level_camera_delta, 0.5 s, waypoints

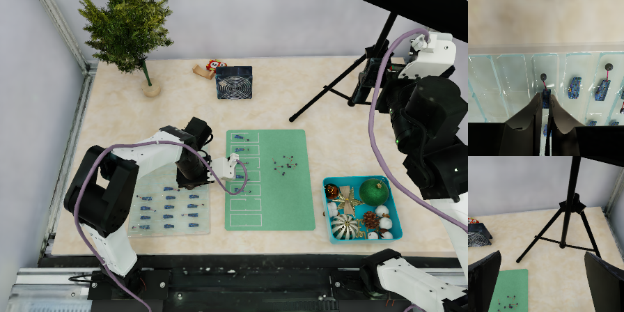R 282 535 469, 7 11 99, 100 4 -8, 86. L -144 939 429, 20 98 0, 3 -1 -100, 9. Camera 959, -2 87 49, 100 2 0

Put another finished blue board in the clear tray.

R500500500500500500500 L500500500500499500515
